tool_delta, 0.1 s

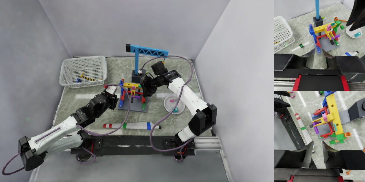R 68 745 422, -64 76 11, 42 23 88, 34. L -116 742 384, 45 37 82, 88 0 -48, 29. Camera 952, 2 86 50, 100 -2 0

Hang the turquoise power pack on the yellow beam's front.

R475525483472510511504 L488489497487495506501
